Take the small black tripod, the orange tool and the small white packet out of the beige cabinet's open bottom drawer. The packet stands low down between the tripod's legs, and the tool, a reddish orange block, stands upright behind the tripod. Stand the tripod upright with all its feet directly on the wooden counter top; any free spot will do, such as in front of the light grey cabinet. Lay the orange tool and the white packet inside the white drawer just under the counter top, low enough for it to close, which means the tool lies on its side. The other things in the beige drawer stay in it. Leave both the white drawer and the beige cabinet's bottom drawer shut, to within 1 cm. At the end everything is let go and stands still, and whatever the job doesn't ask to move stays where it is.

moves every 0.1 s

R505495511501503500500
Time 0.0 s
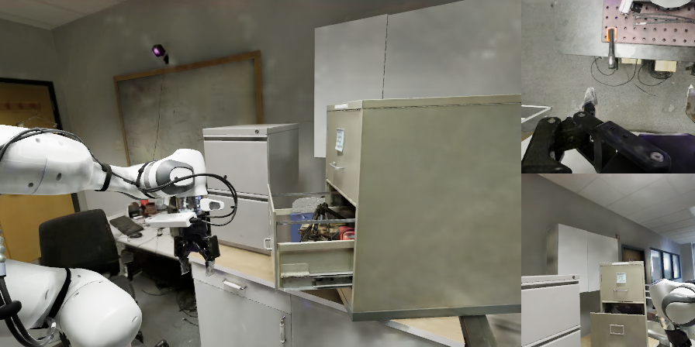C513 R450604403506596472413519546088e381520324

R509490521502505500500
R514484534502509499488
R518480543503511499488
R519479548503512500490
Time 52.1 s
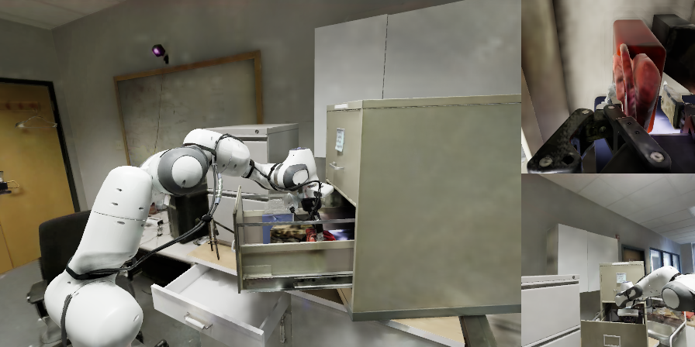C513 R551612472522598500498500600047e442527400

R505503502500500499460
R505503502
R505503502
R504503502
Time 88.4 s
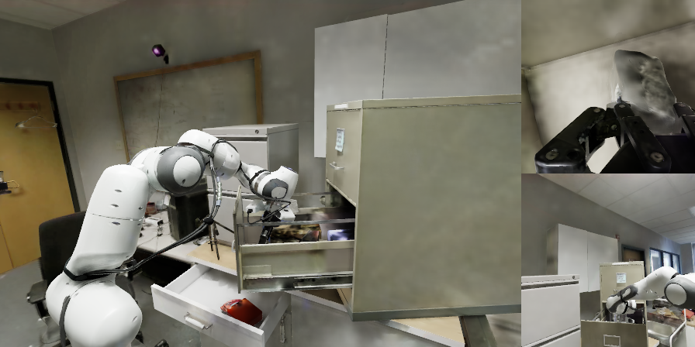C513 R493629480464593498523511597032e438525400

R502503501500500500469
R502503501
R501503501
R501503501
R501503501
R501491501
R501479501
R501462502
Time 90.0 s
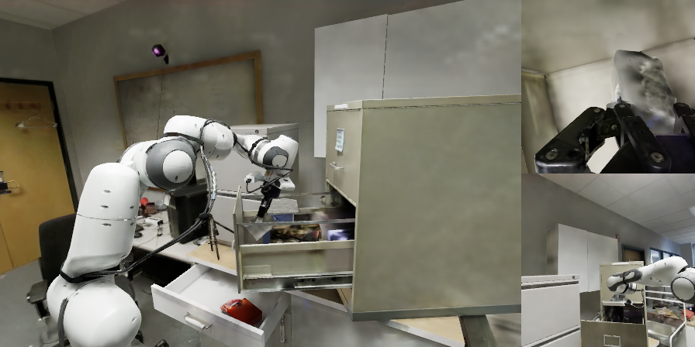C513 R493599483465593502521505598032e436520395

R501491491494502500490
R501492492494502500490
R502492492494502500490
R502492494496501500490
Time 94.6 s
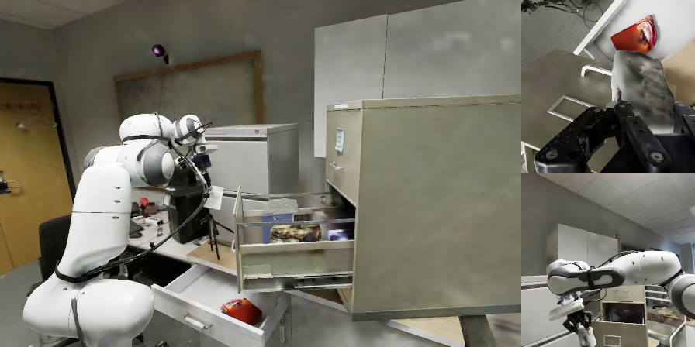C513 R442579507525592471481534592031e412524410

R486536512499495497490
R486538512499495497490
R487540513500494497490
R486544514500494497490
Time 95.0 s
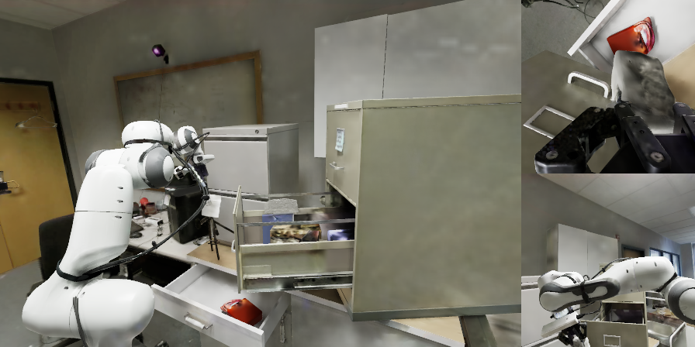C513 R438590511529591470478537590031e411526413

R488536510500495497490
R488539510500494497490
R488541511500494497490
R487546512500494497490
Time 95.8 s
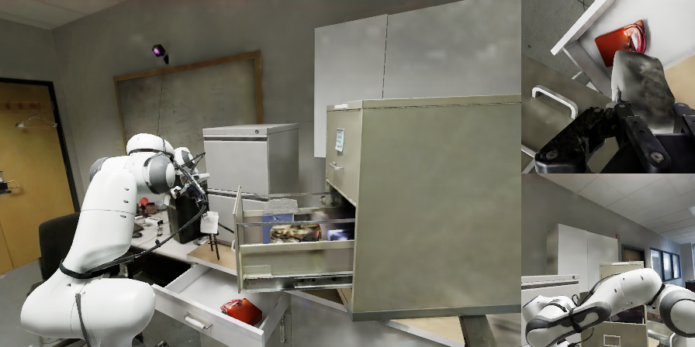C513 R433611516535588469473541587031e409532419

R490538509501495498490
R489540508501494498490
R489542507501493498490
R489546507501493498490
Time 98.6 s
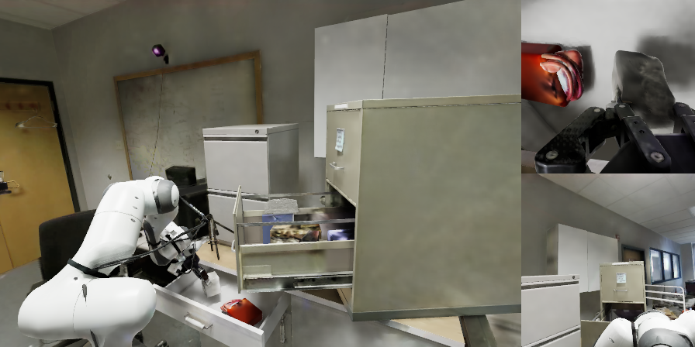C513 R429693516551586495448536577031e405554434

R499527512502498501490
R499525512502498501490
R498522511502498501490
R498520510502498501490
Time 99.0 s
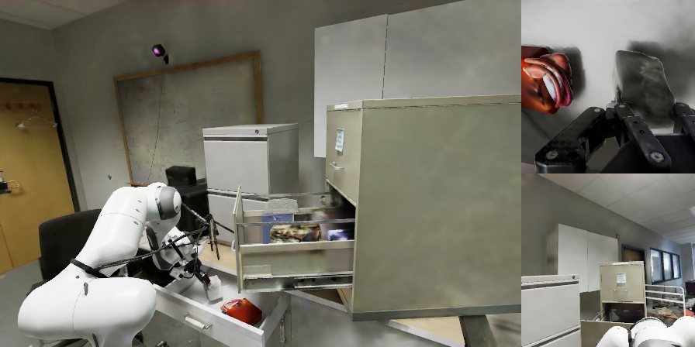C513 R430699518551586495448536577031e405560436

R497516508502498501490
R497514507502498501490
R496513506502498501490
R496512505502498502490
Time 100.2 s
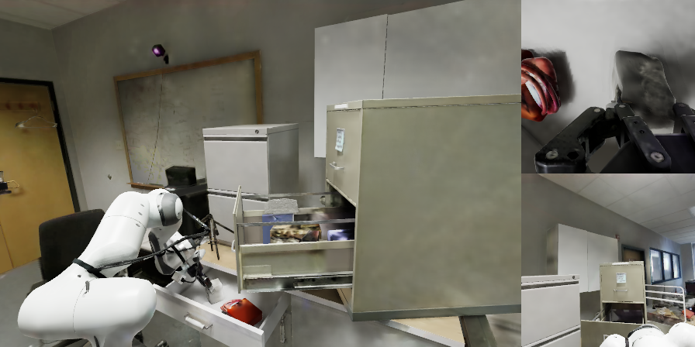C513 R431705520552585496448536577031e405566438

R494506501
R495506500
R495505499
R496505499
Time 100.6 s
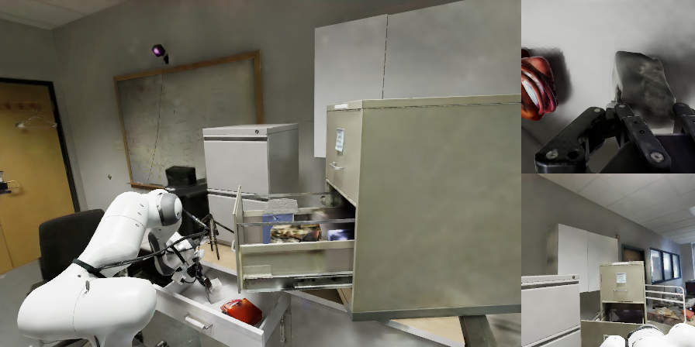C513 R431705520552585497447535577031e404566438

R496505498
R496505498
R496504498
R497504498500500502527
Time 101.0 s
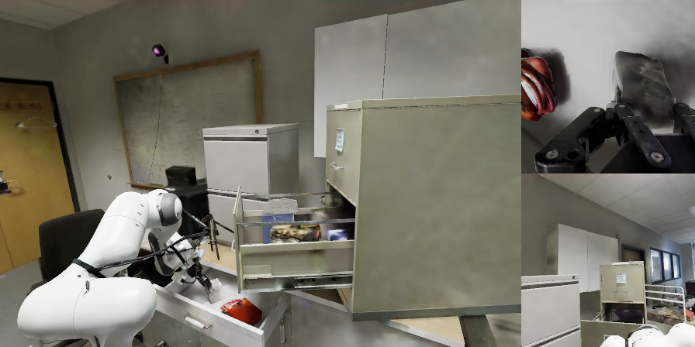C513 R430706521552585497447535577031e404566438

R497504498500500502527
R497504498500500502527
R499502497499500501519
R501498497499501500511
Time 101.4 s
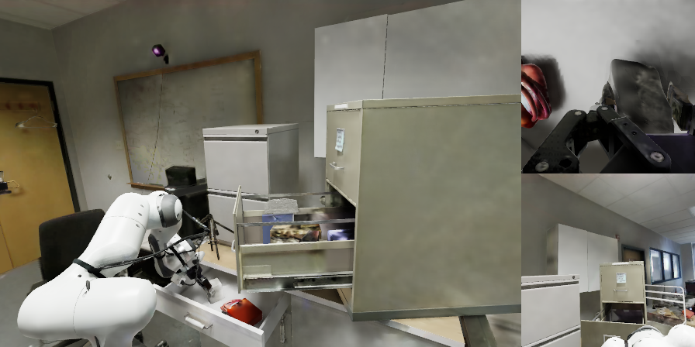C513 R429708520551586498446534577058e404567439

R501495498
R501494499
R501494499
R501494499
R501495499
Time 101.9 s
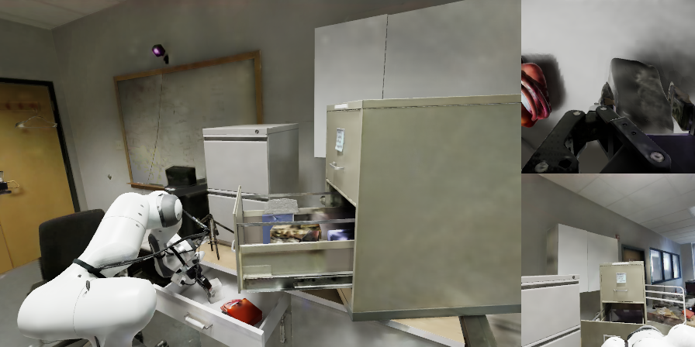C513 R429707521551586498446534577059e404567439

R501496498
R501498497
R499499497
R492490497
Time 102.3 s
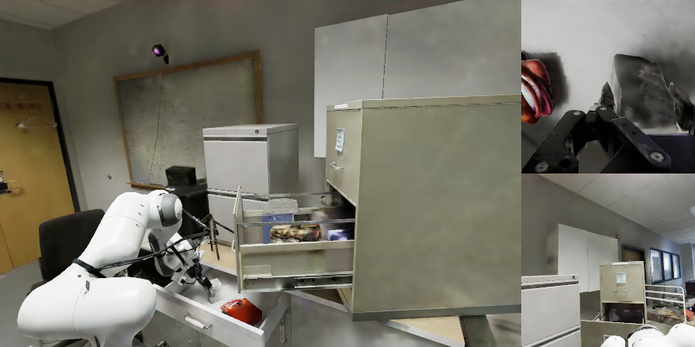C513 R430706521551586497447534577059e404566438

R486479498
R480466498500500501500
R477456496
R476446489500500504500
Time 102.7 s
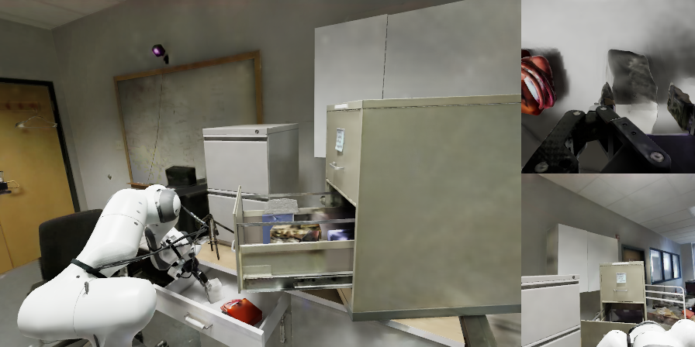C513 R424698522550587498447533578059e404560436

R476439483500500507500
R478441464500501511489
R481445447501502514489
R487464437501502515479
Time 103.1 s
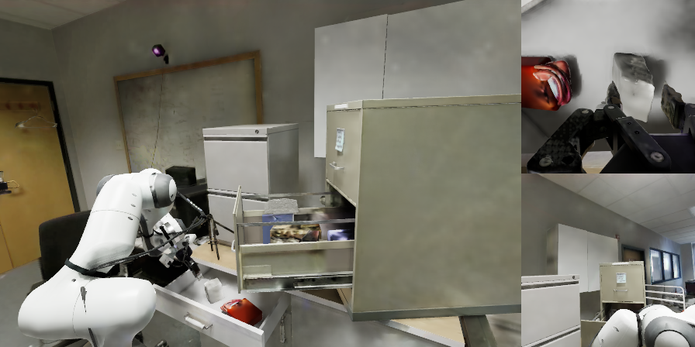C513 R417682516542591497448527581047e405545429

R490480435502501514488
R493493436502500514490
R494499451502500511500
R493500454502500511488
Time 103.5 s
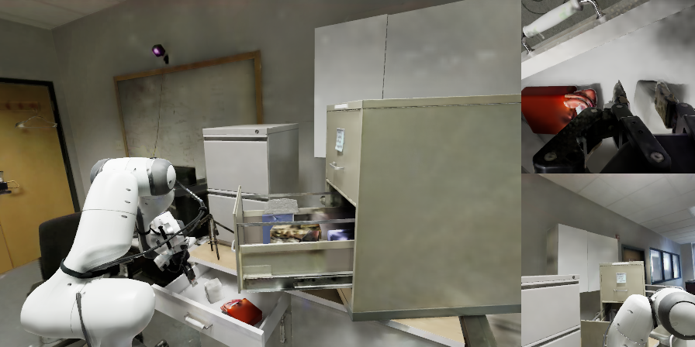C513 R416679501533595497447521582035e408534420

R491499456503500511488
R490498453504501512488
R493497462503500510500
R494496460503501510488
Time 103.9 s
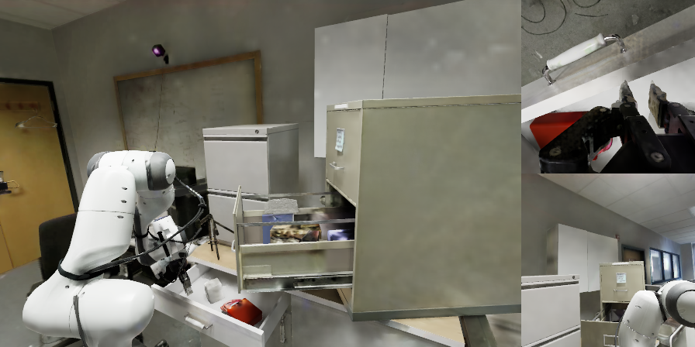C513 R413680487523597498447515584022e411527414

R493495459504501510488
R492496455504501511489
R493496464504500509500
R495502465504500509490
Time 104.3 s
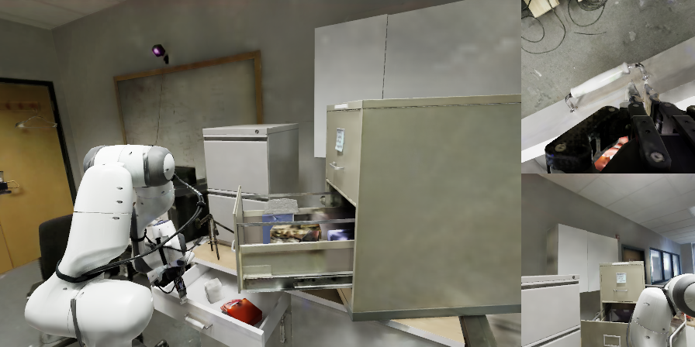C513 R411681474515599499449509585011e413523409

R496509466504500510490
R497513467504500510490
R500524474503500508500
R504533483503499506500
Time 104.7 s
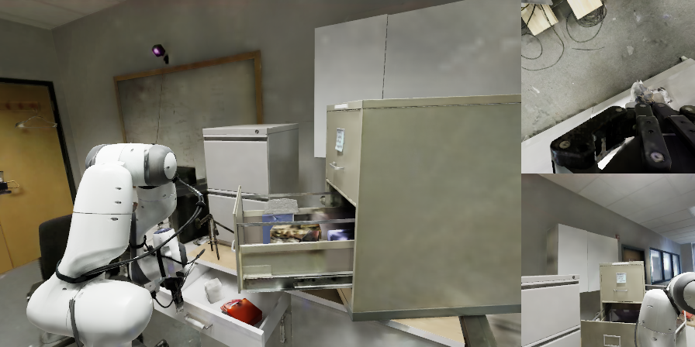C513 R411685463507600500450504587001e415523408

R504533493503498504500
R505542499503498502500
R504548503503498501500
R504543507502498500500
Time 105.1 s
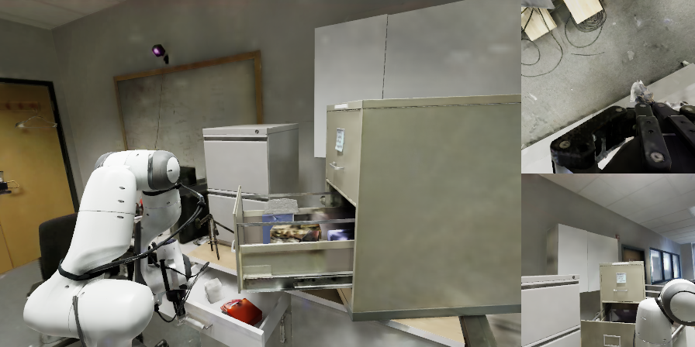C513 R412694459505600500450502587001e415529415

R505539513
R508535519
R512526526503499500500
R515518530504499500500
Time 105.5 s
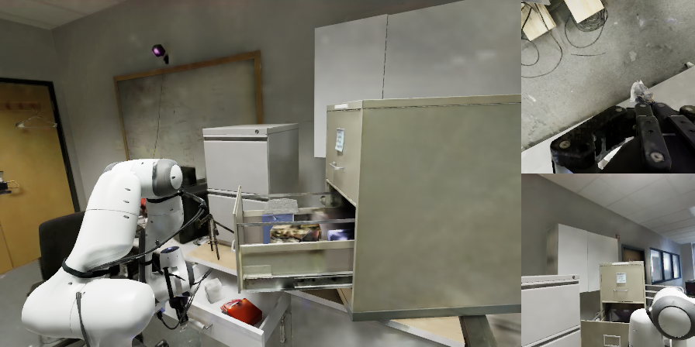C513 R414702462505600500450503587001e414536422

R517512536505497499500
R520508540506496498500
R524507545507494496500
R528507549507493494500
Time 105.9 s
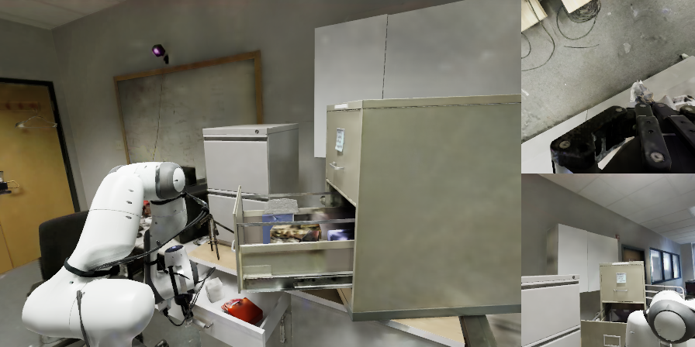C513 R417703469506600503450501586001e414538424

R531506554509492493500
R534506560510491492500
R535505563511491491500
R535505563511491491500
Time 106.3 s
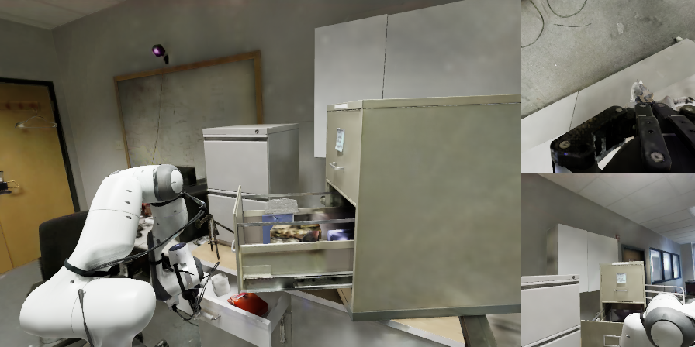C513 R424703480512599509447499584001e412542427

R536505564511490491500
R536505564511490491500
R535504563511490491500
R535504564511490491500
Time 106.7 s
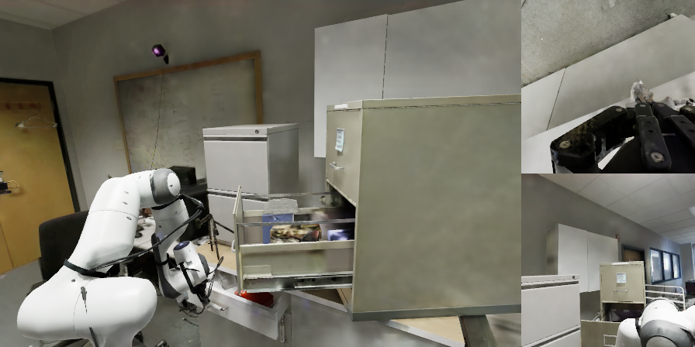C513 R431704492518597517443497582001e408547430

R535504564511489491500
R534503563510489491500
R535503564511489490500
R534502565511489490500
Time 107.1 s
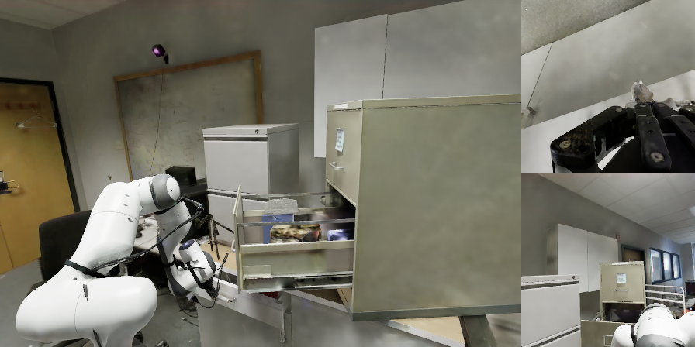C513 R439704505524594524438495578001e407553433

R533502564511489490500
R533501564511490490500
R531501562510490490500
R527500556509491491500
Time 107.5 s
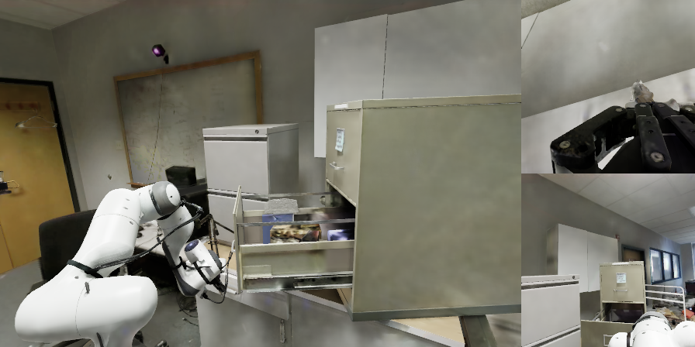C513 R447705517529590532434494575001e405561437

R523500550508491492500
R519499545507492494500
R513499535506493495500
R511499531505493496500
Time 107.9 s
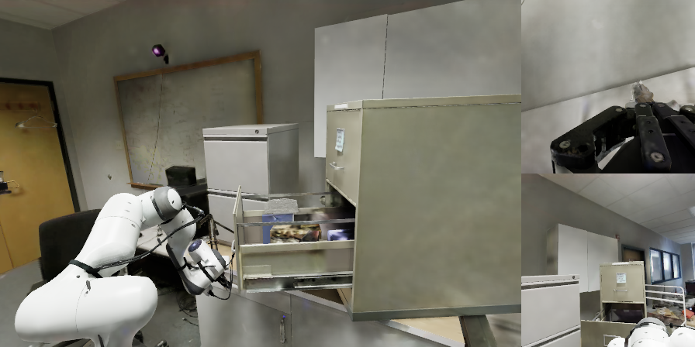C513 R451705524531588535433494574001e405565438

R510499530504494497500
R509497527504494497500
R511496529504494497500
R512494531504494497500
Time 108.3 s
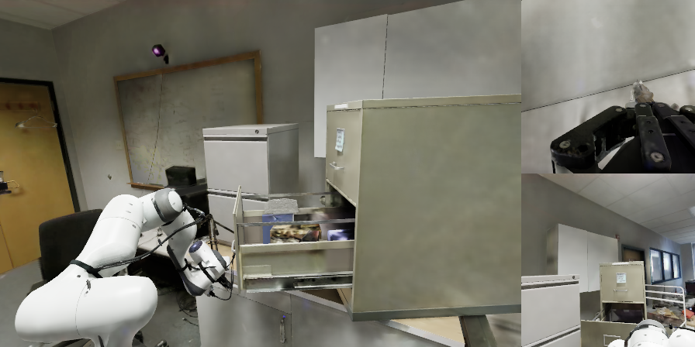C513 R451707525532588536432495573001e406567439

R513493533504495498500
R514492535504495498500
R515490536504495497500
R517488538505495497500
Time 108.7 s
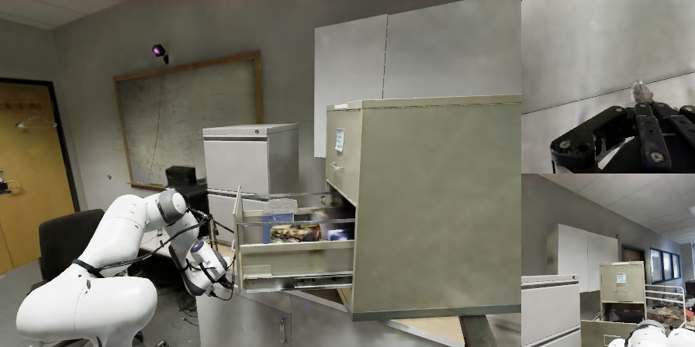C513 R452708526530589535431495573001e409568439

R516487537505495496500
R516486537506495496500
R516485536506495496500
R516484536506495496500
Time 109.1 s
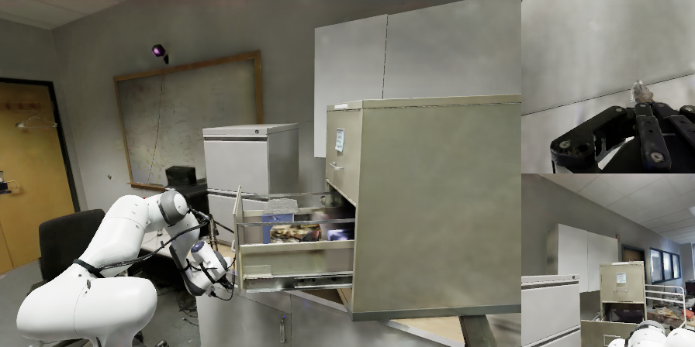C513 R452709526530589535431495573001e409568439

R516484536506495496500
R516484536506495496500
R516484536506495496500
R516483536506495496500
R508481523505496497500
R500478510504497497500
R492476497503498498500
R491476494503498498500
R478465481500501501500
R468457468497503504500
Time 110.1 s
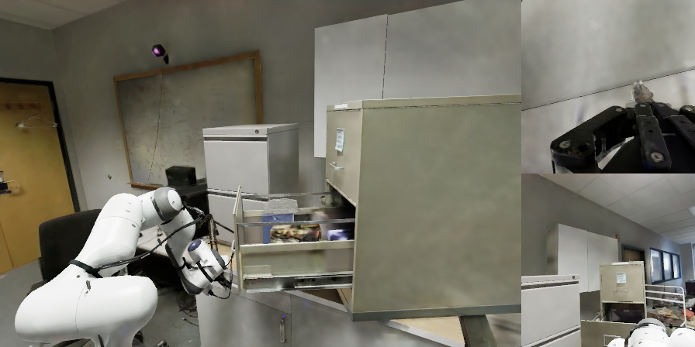C513 R449704524531588535432495573001e406564437

R463441472494505507500
R463428477492506508500
R465417488491507510500
R477434492493503507500
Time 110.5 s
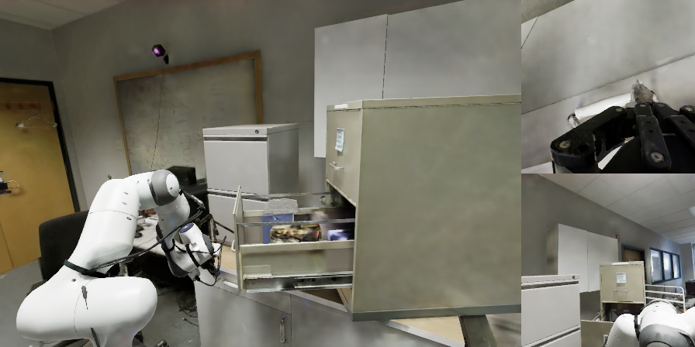C513 R439690521527592528438495578001e407548431

R481435493493502507500
R482438494492502508500
R478434497491503509500
R485426504493503507500
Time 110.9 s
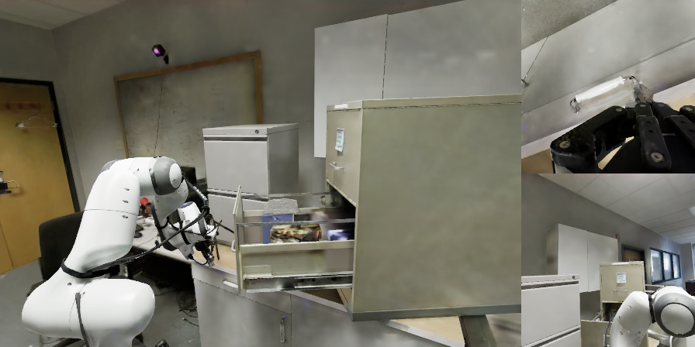C513 R433667521520596519444496583001e413533419

R494420510495503504500
R509421509494507500500
R521424506491511499500
R529427501490514498500
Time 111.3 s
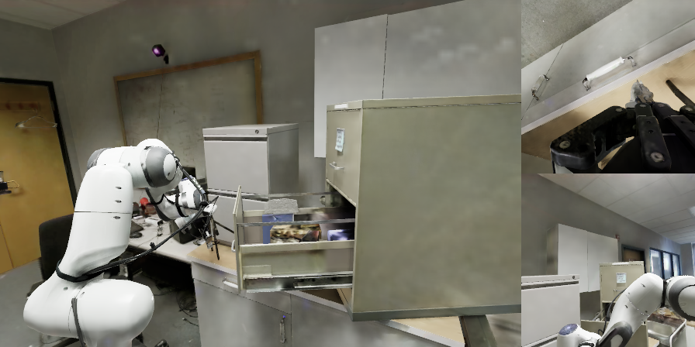C513 R434642521520597509453502588001e413524410

R532429499491517497500
R534431492493518496500
R535434486494520496500
R534437476497520496500
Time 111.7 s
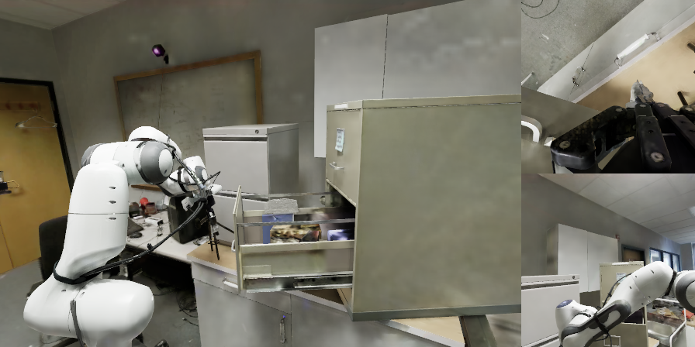C513 R444621517524597496469512594001e413521405

R533440469499520495500
R530447457503518495500
R529452448506516494500
R524464445508512494500
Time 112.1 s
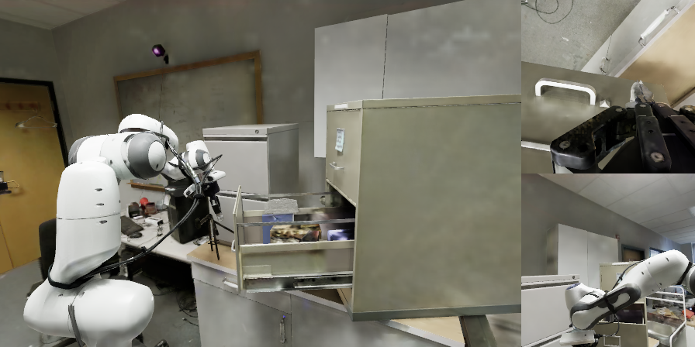C513 R452604506527596493486511598001e413515394

R521473444508510493500
R518479447508508493500
R514487462508505494500
R517489466508503495500
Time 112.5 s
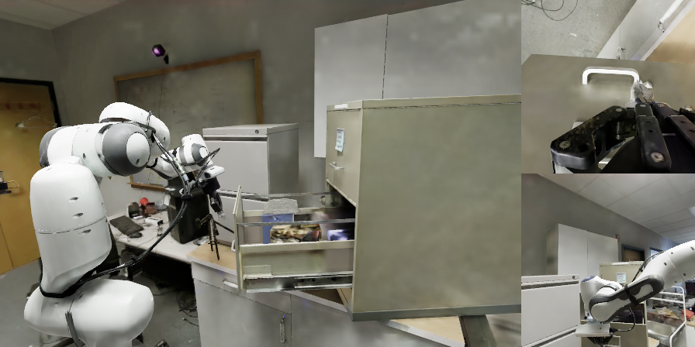C513 R456597490530595494495508600001e411509378

R521489468508503495500
R525488469508503495500
R521490477507502495500
R522491484506501496500
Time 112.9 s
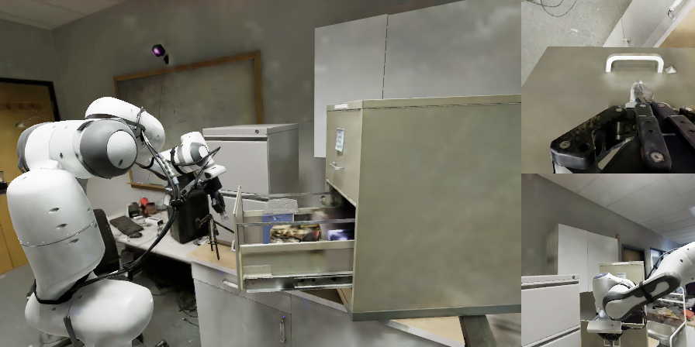C513 R461594480532595497499504600001e410507368

R522493489505500497500
R523494494504499497500
R521495497503499497500
R521496501503498497500
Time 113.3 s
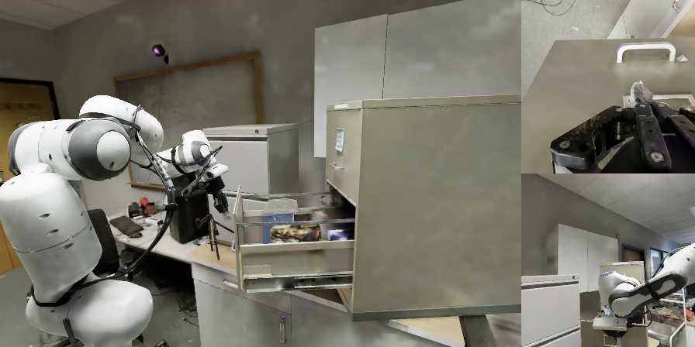C513 R464592476532595497501502600001e410507364

R520497504503497497500
R520498505503496497500
R520498506502496497500
R520499506502497497500
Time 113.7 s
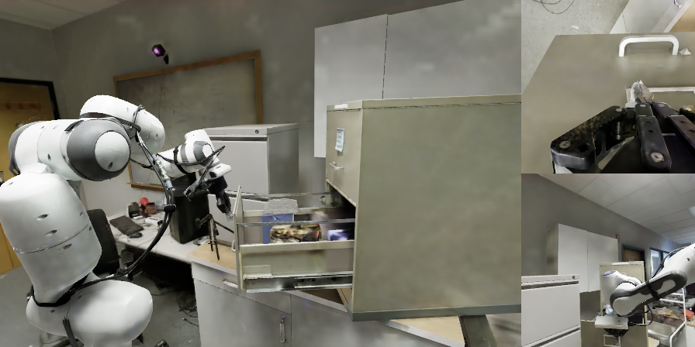C513 R467592476532595498501502600001e410507364

R521499507502497497500
R519498508502497497500
R517499509502496497500
R515499510502496497500
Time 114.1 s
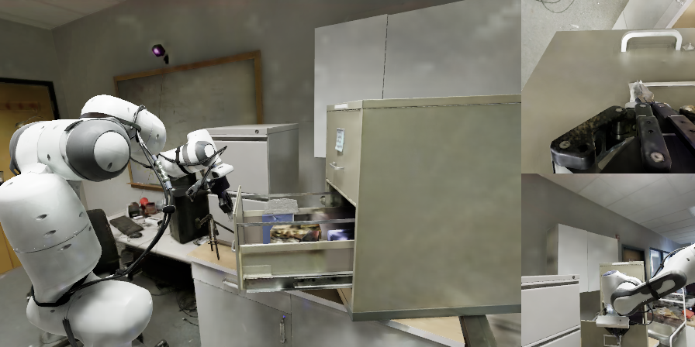C513 R469592475532595498501502600001e410507364

R513499510502497497500
R513499510502497497500
R513499510502497497500
R511500508502497498500
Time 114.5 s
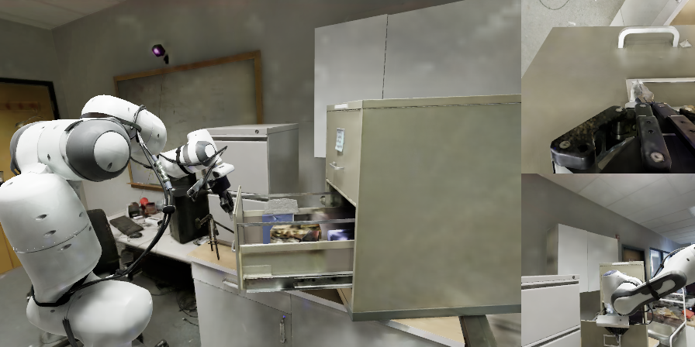C513 R470591476533594499500501600001e410507364

R509500507
R509500505
R509500504
R509500503
R521500503500500497500
R533500504500500495500
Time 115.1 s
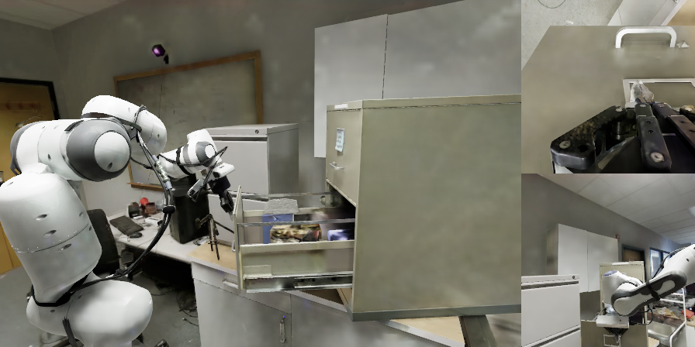C513 R470592477533594500498500600001e411507364

R548500504501500492500
R562499504501500490500
R569499504501500489500
R575499504500501489500
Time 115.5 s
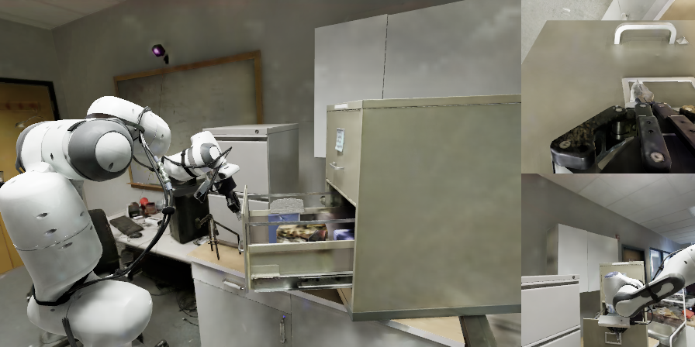C513 R479592477538592501498499600001e412507365

R577499504500501489500
R577498504499501489500
R562498504499501491500
R562498503499501491500
